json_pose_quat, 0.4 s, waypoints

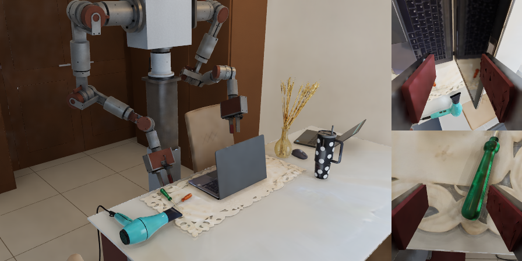R 238 -183 56, 48 -5 -87, 4 -100 8, 51. L 382 147 279, 38 -32 -87, 91 -5 42, 37. Base. Camera 1424 -1158 882, -67 66 -34, 70 71 0
{"right": {"position": [0.238, -0.183, 0.056], "rotation": [0.032, 0.968, 0.028, 0.249], "gripper": 0.051}, "left": {"position": [0.382, 0.147, 0.279], "rotation": [0.255, 0.725, 0.639, 0.037], "gripper": 0.037}, "base": [0.000, 0.000, 0.000]}

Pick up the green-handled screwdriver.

{"right": {"position": [0.227, -0.207, 0.060], "rotation": [0.028, 0.968, -0.125, 0.217]}, "left": {"gripper": 0.036}}
